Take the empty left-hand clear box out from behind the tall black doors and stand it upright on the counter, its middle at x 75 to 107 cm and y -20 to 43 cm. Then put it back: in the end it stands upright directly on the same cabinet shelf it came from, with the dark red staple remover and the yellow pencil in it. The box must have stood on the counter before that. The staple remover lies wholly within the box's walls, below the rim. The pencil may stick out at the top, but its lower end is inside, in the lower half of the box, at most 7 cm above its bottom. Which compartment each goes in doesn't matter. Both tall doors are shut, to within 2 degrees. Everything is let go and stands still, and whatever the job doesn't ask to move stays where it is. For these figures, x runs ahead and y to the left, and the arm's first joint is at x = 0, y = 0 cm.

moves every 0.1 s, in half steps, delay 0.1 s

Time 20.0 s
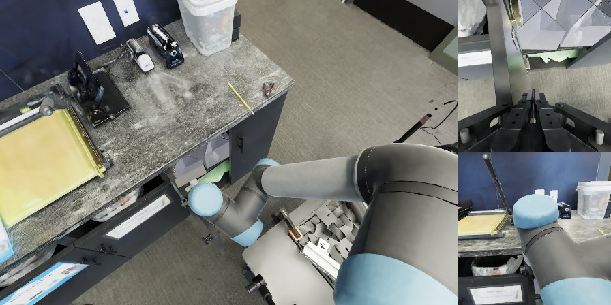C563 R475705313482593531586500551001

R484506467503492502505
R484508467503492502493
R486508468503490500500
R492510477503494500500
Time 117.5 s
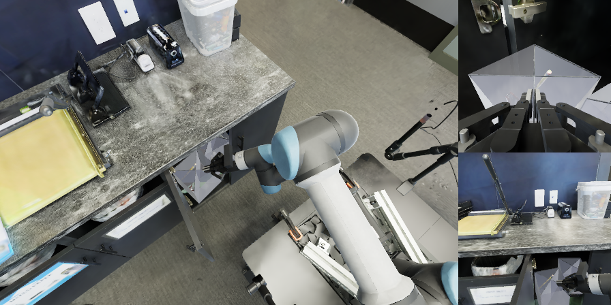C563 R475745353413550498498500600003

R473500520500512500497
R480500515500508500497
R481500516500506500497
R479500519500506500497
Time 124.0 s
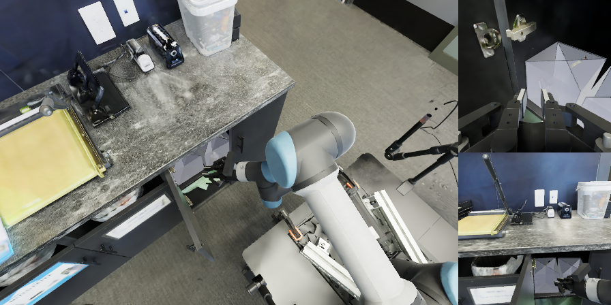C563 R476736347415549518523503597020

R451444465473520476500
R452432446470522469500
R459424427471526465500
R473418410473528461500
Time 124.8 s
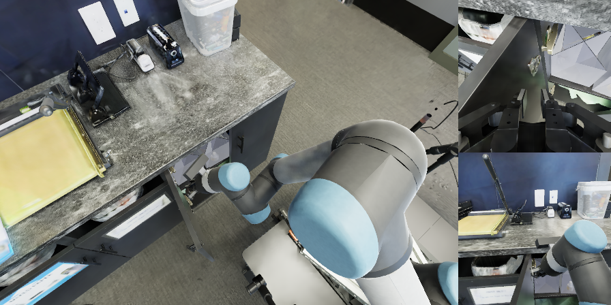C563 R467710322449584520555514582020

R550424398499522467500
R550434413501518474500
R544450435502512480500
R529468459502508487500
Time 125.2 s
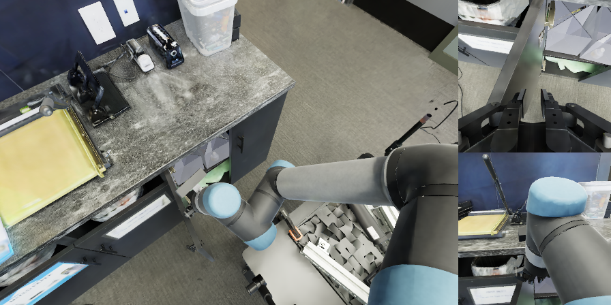C563 R476697304469592525568503573020

R514488480502502494500
R503498492
hold
hold
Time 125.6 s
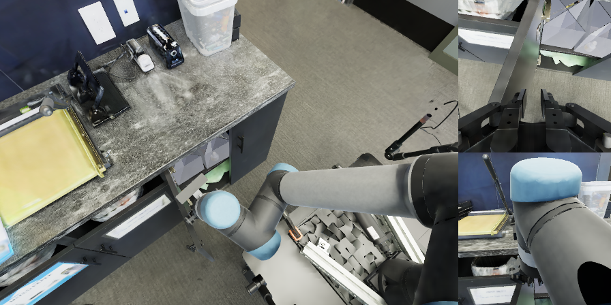C563 R479693301473593526569500572020

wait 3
R491502491500506500493
R482502484498510499493
R475504480498514499493
R474504481498512499500
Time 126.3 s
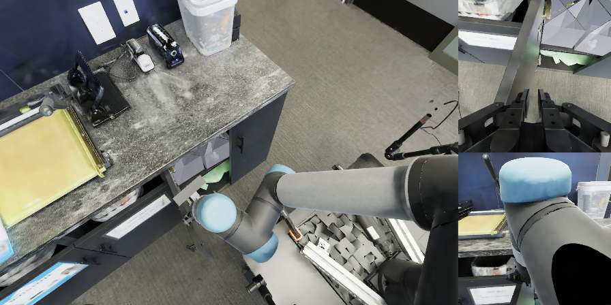C563 R477693299474593527572500569013

R474506481498512499500
R472504480498512499500
R480506486498510499500
R480506486500510500493
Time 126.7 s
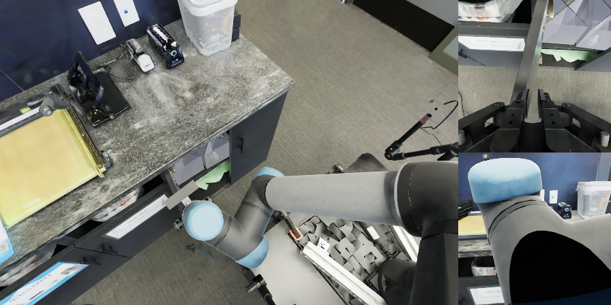C563 R472693296477593528577500564013

R480506486498510499493
R474506481498512499493
R474506481500514497500
R472508480500514497500
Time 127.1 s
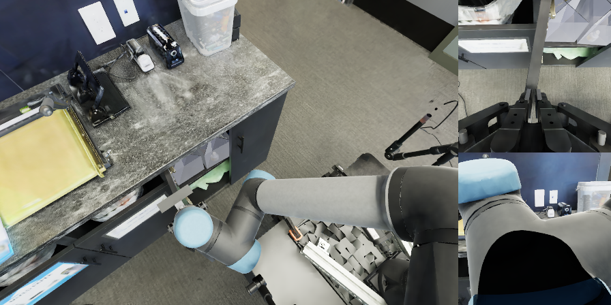C563 R468693293479593529581501558006

R472506480500514497500
R482506487498508499494
R482508487498508499494
R480512486498510499495
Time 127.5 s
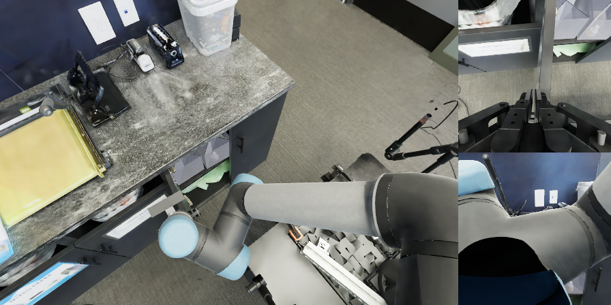C563 R464694290482594530585500552003

R474516481498514499500
R476516483498514499500
R480514486498510499500
R490520493501506498499
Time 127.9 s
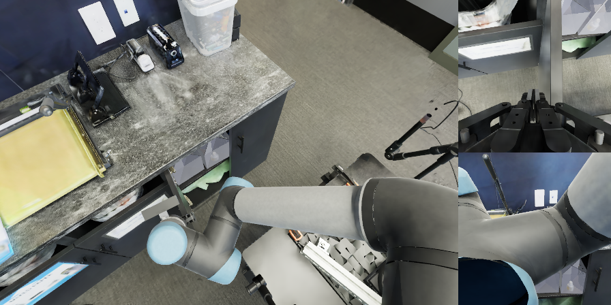C563 R460695287484594530589500546001

R500530497
R503538500
R503534500
R504534501
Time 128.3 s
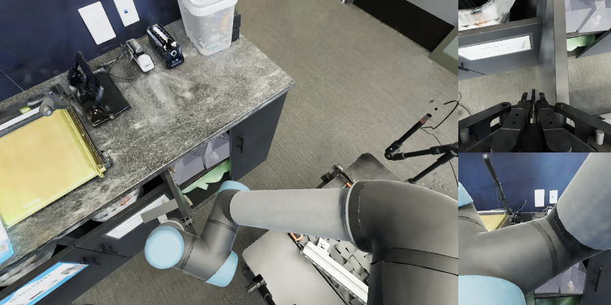C563 R459699286485594531590500544001

R506536502
R506540502
R507538505
R514526508
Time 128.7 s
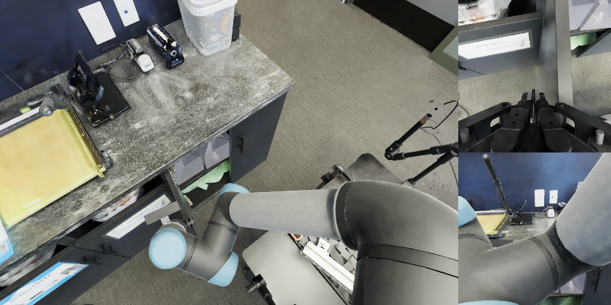C563 R459704286485594531590500544001

R521514512
R524508512
R517504510
R514502508
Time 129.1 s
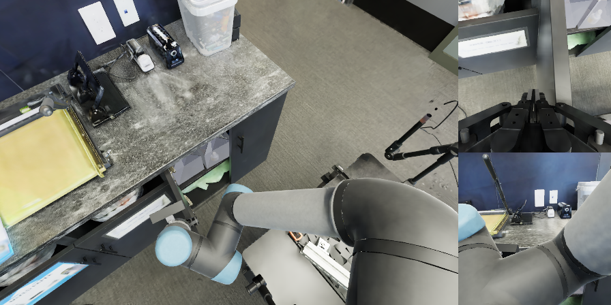C563 R462707288485594531590499544001

R513500509
R514498512
R515498513
R519498518
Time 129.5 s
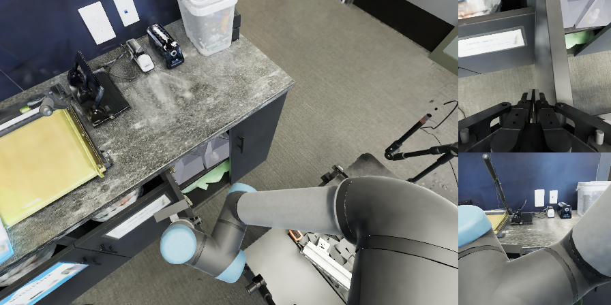C563 R465707289485594531590499544001

R524498522499498502499
R526498526
R526498526502498501499
R525498527
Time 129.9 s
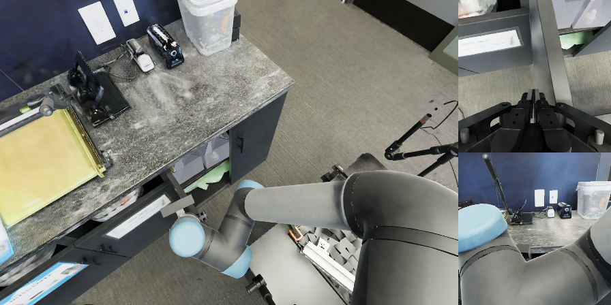C563 R469707292485594530589500545001

R525496527502498501499
R524496529
R525496527502496501499
R518498523
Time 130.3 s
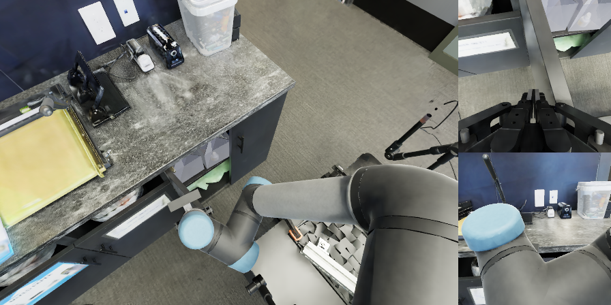C563 R473707296484594531589500546001

R518498523
R516498526
R520498531
R518498533502498501499
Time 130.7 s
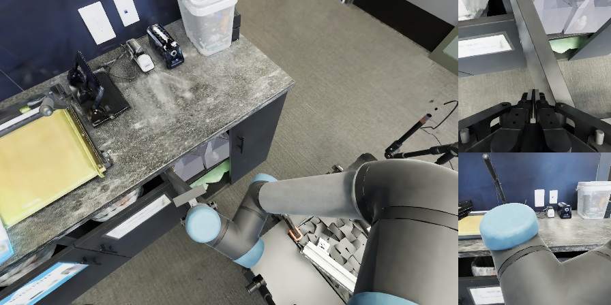C563 R476707300484594531588500547001

R520498531
R520496531502496501499
R517496527
R515496530
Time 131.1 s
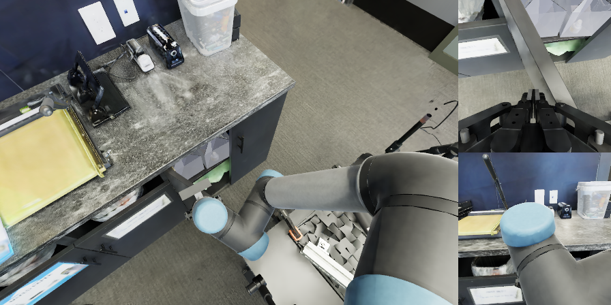C563 R480707305483593532587500549001

R512498531
R513498534502498501499
R513498534
R514498535502496501499
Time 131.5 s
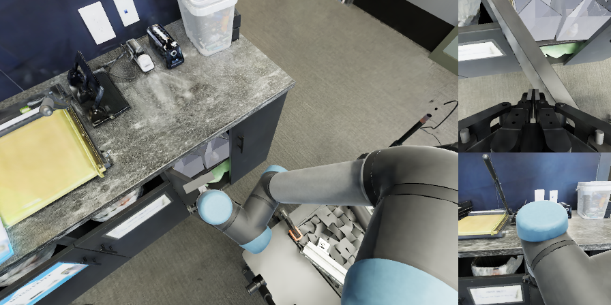C563 R482707310482593532587500550001

R514498535
R512500528
R512500528
R512500531500498500499
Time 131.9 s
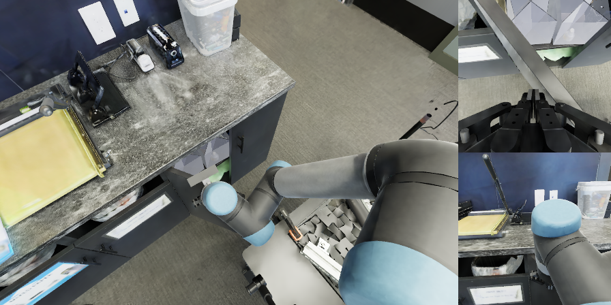C563 R484707315481593532586500551001

R514502535
R516502533500498500499
R514502532502498501499
R516502533
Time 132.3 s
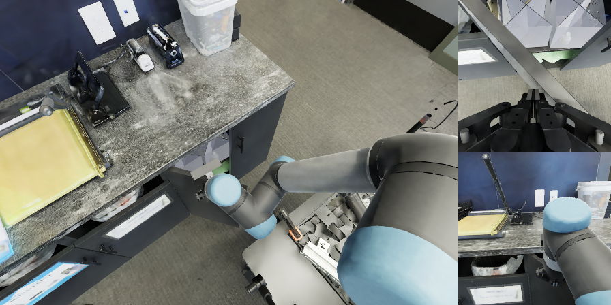C563 R486707320481593532585500552001

R514504529
R512506531500498500499
R510508531
R510508534
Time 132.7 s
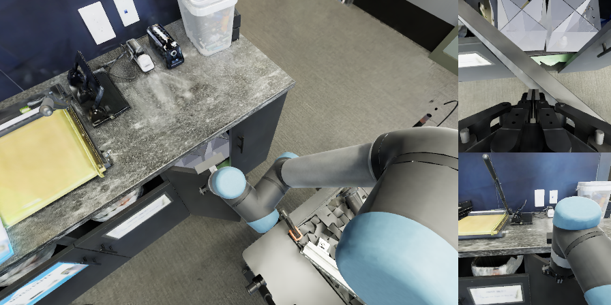C563 R488707326480593532584500554001

R510508534500498500499
R510508534
R512508535
R511508533500498500499
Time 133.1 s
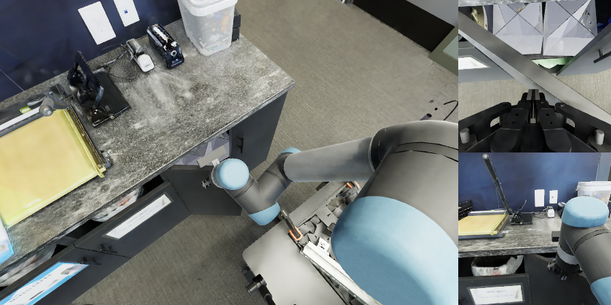C563 R490707331479592532584500555001

R507508535502498501499
R503510534
R503510537503498502499
R503510537
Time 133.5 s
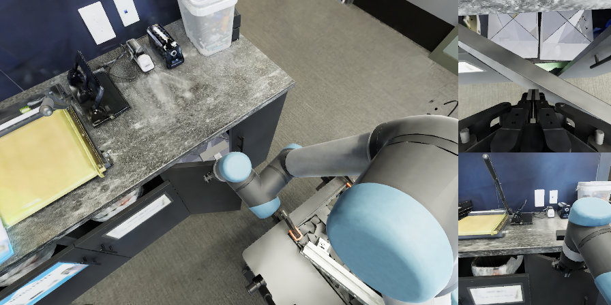C563 R491708337478592533583500556001

R503510537503498502499
R502512536503498502499
R503512534
R503514534507498505499
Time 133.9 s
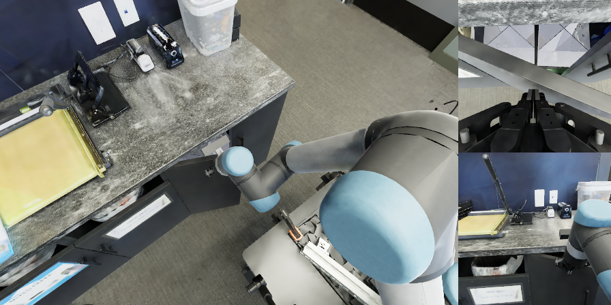C563 R491709343476591534582500557001

R500516534510498507499
R500520534511498508499
R498520533510498507499
R501520533510498507499
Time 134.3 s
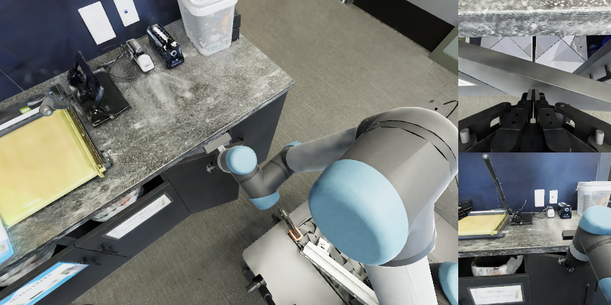C563 R490711348472588539581500558001

R498520533511498508499
R500518527508500506499
R499518529510500507499
R499518529511500508499
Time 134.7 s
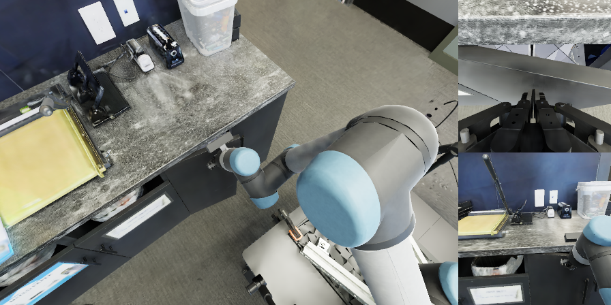C563 R490713353467584544581500559001

R498520533513498509499
R498520530513498509499
R500518527510498507499
R497516528510500507499
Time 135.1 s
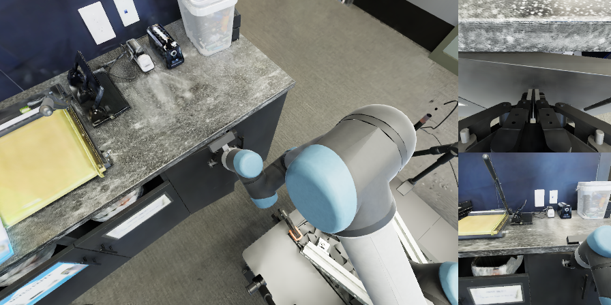C563 R489716358462578550580500560001

R496514529510500507499
R498512523508500506499
R499512519507498505499
R500510517505498503499
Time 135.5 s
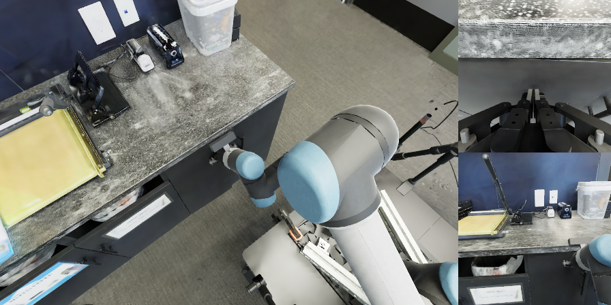C563 R488717362459573554580500560001

R498510516505500503499
R501508513503500502499
R501508508
R501508506
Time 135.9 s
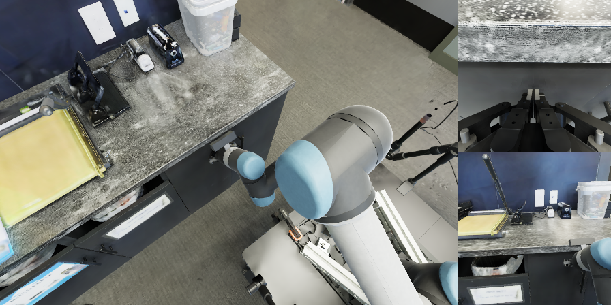C563 R488718365457571556579500561001

R509500494493500495499
R515492486489500492499
R519484480484500488499
R516482484485500490499
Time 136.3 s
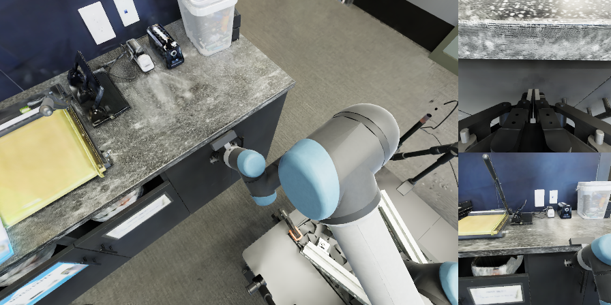C563 R489717363459575553579500561001

R515478486488502489524
R513474489490502490524
R513470489490500493524
R510468490490500493512
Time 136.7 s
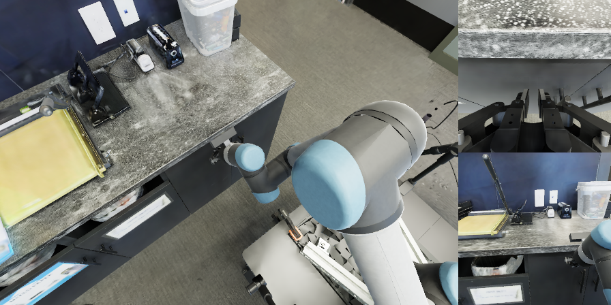C563 R491713360465581547579500561019

R511468488490500493500
R509478494493500495500
R506478495495500497540
R504474498497500498540
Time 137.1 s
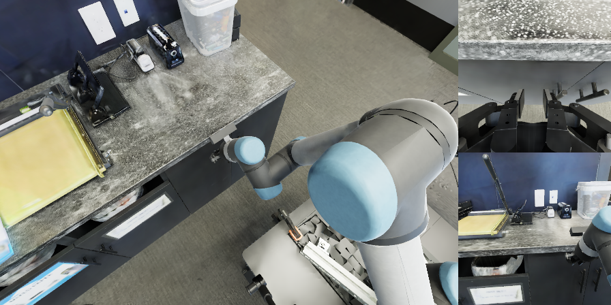C563 R493709358467585542579500561026

R505466496495500497540
R505464496495500497540
R507466497495500497535
R507464497496502495524
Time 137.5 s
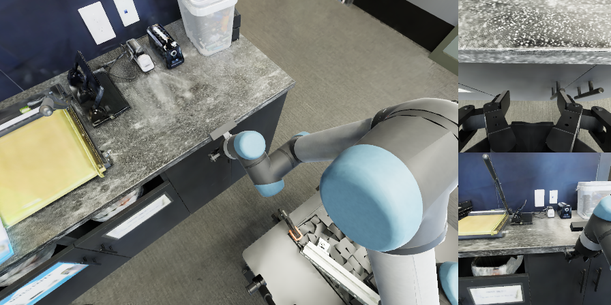C563 R494704357469587539579500561067

R505466496495500497512
R505470496
R503482500
R502492501
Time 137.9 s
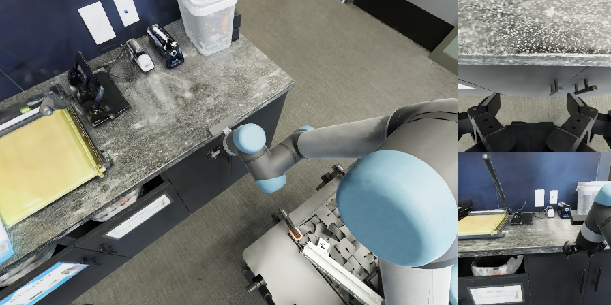C563 R494698356471588537579500561085

R500498503
R500498503
hold
hold
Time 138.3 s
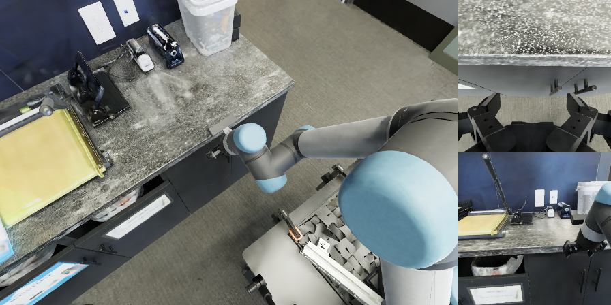C563 R494698356471588537579500561085

hold
hold
hold
hold
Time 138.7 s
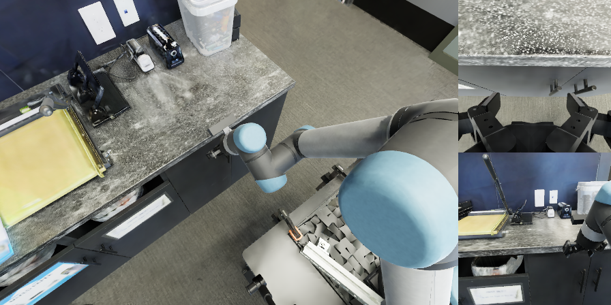C563 R494698356471588537579500561085

hold
hold
hold
hold
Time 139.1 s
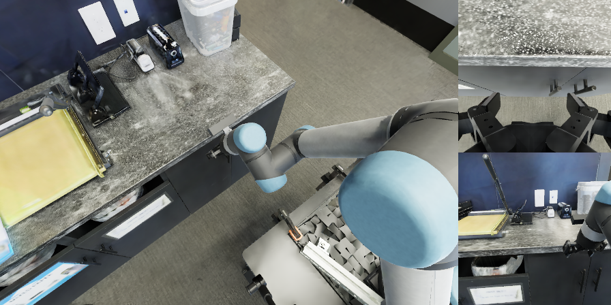C563 R494698356471588537579500561085

done
